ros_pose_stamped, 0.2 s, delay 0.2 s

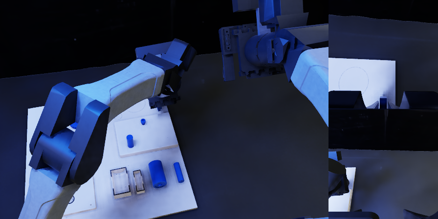R 337 -247 228, 74 2 -68, 2 -100 -1, 74. L 439 -82 34, 63 5 -78, 9 -100 0, 16. Camera -122 5 725, 61 -11 -78, -18 -98 0
right_pose: {position: {x: 0.3366, y: -0.2472, z: 0.2277}, orientation: {x: -0.915, y: -0.009, z: -0.402, w: 0.007}}
right_gripper: {position: 0.0740}
left_pose: {position: {x: 0.4393, y: -0.0817, z: 0.0338}, orientation: {x: -0.942, y: -0.043, z: -0.333, w: 0.013}}
left_gripper: {position: 0.0162}

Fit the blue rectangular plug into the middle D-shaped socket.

right_pose: {position: {x: 0.3366, y: -0.2472, z: 0.2276}, orientation: {x: -0.916, y: -0.009, z: -0.401, w: 0.007}}
left_pose: {position: {x: 0.4389, y: -0.0805, z: 0.0520}, orientation: {x: -0.942, y: -0.043, z: -0.332, w: 0.014}}
left_gripper: {position: 0.0000}
